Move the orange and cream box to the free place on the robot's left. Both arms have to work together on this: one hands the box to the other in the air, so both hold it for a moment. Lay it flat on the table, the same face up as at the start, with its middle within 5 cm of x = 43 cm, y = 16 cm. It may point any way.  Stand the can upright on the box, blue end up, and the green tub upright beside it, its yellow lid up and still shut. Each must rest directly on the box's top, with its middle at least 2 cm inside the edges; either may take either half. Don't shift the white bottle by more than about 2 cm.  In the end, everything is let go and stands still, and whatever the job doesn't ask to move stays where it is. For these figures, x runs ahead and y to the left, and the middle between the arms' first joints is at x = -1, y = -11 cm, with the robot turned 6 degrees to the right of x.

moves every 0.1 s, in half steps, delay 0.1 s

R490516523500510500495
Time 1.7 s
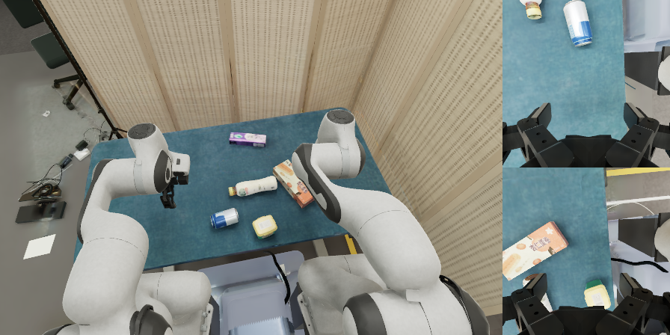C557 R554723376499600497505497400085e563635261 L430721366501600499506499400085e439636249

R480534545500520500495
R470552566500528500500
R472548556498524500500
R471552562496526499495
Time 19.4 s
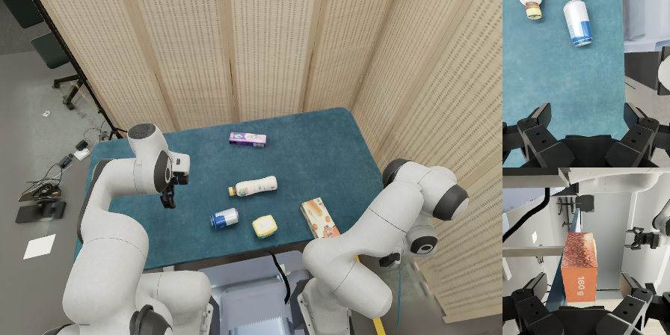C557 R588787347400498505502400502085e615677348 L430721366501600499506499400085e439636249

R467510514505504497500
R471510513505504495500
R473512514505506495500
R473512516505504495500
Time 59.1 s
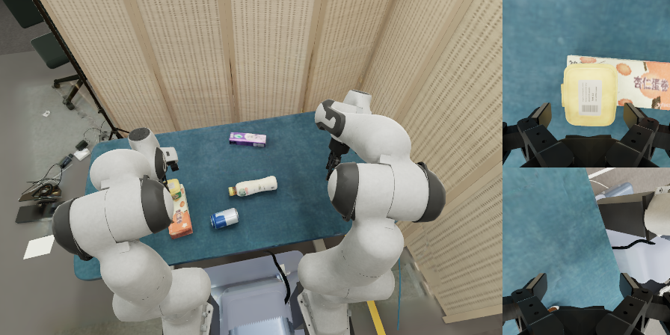C557 R567744398482590460479456413085e564631319 L404759401499600502536503407085e431630306

R430520471515486482500 L448452458494502497500
R426524469518484479500 L433452452494504497500
R444520474516486480500 L444458458494504497500
R440520473516486480500 L443454457494504497500
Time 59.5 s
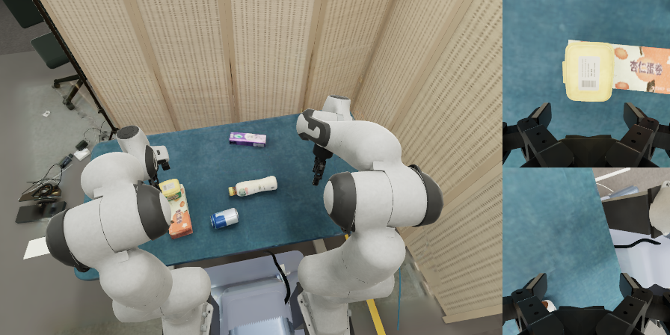C557 R555746395490592463483461409085e561629314 L396754397499600502538502407085e430629301

R438520473516486480500 L444452458496506497500
R430524473518484481500 L437448454496506497500
R443520478515486482500 L450456459496506497500
R439520477515486482500 L448454458494506497500
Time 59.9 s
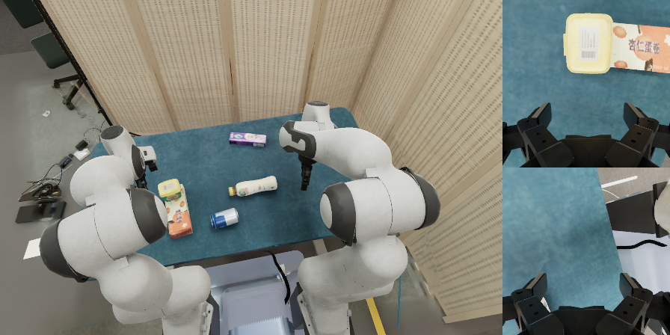C557 R544749392498594466487466407085e559629310 L387750393499600502538502407085e430629298

R437522477517484483500 L447454456494506497500
R429524477520482481500 L439450455494506497500
R443520480517486485500 L450456461496506497500
R439520479517486485500 L448454458497506495500
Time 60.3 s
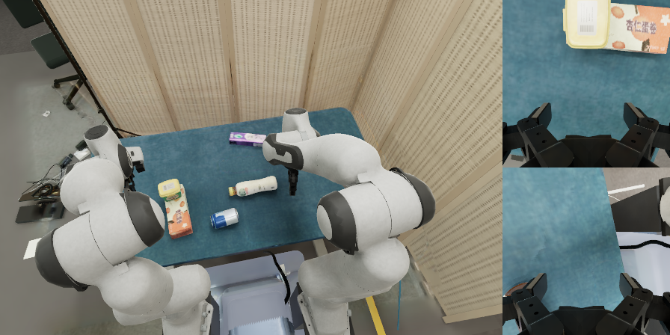C557 R533752388507595471492472404085e556628308 L377745389498600501538502407085e429628295

R436520481517484485500 L446454458497506495500
R429522479519482483500 L441450455497506495500
R442520484517486485500 L452458461497506495500
R436522483517486487500 L473468469497506495500
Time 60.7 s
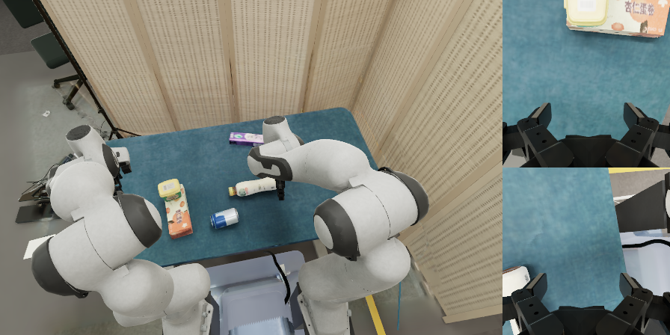C557 R523753385515596477497477403085e554628307 L368740385498600502538502407085e429628293

R433524486517484487500 L496478479495506495500
R423528486517482485500 L507484485495506495500
R437528489514486488500 L510486488494506497500
R429530489514486488500 L510486488496506497500
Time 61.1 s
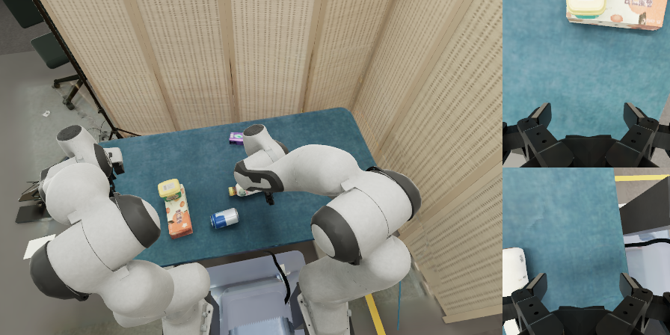C557 R513755381522596483503482402085e551629307 L366739384498600502538502407085e429628292

R424530493514486488500 L510486488496506497500
R412532493515484486500 L510486490496504497500
R423528497512486490500 L507490493
R418530496512486490500 L503494496
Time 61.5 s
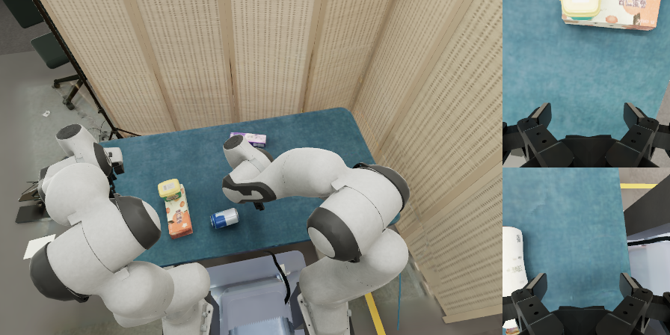C557 R503758378529595490509487401085e548630310 L368738382500600500536500407085e429628291

R416530495512486490500
R408532494512484488500 L496502497
R422528494510488492500 L496502497
R418530492510488490500
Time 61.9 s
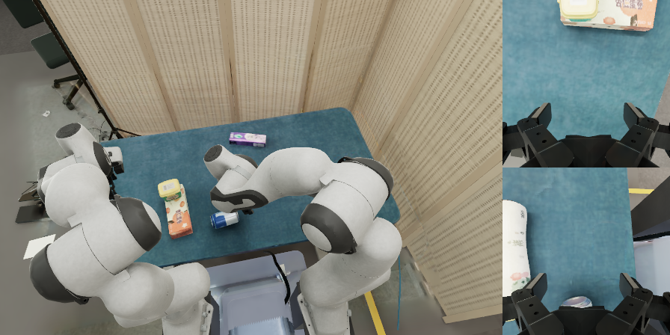C557 R491761376534594497515491402085e544631315 L368737382500600500535500407085e429628290

R418530492508488487500
R409530488511486486500
R422528490508488489500
R419530490508488489500
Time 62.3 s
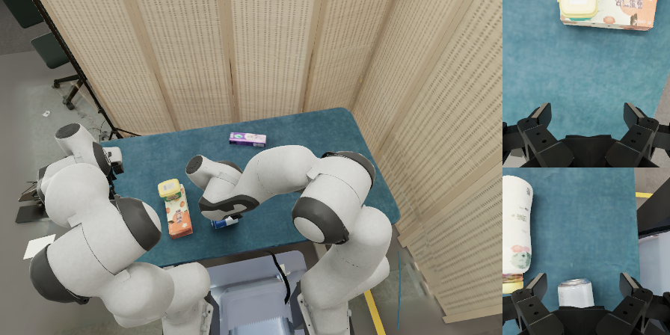C557 R480764373538592503521494402085e539634321 L367737382500600500536500407085e429628290

R417530489508488487500
R410530490510488488500
R421528490510490490500
R426528491508490489500
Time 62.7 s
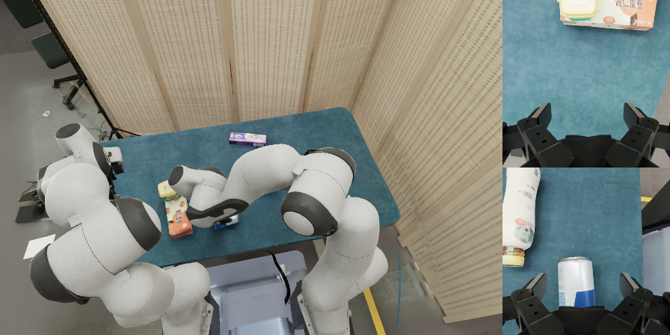C557 R470766371542590508526497403085e533638326 L367737382500600500535500407085e429628290

R438526495508492491500
R443524498508492491500
R449522499507492493500
R455520500507494493500
